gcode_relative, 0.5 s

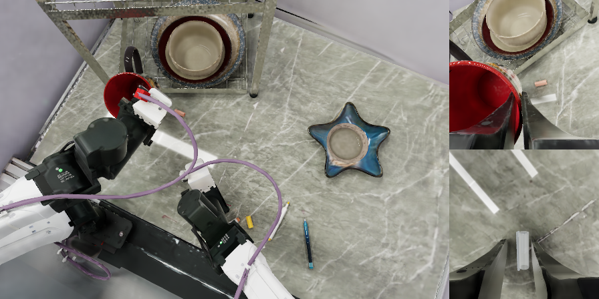R 169 73 18, 39 51 -76, 79 -61 0, 31. L 295 242 194, 93 0 -36, -13 -94 -33, 8. Camera 153 -3 777, 20 11 -97, 43 -90 -1

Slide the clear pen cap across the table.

T1 G91 G1 X-0.3 Y-1.6 Z30.5 A-0.1 B0.1 C-0.1 S31.9
T2 G91 G1 X-1.2 Y-57.7 Z-2.9 A-0.8 B5.9 C-9.9 S0.0
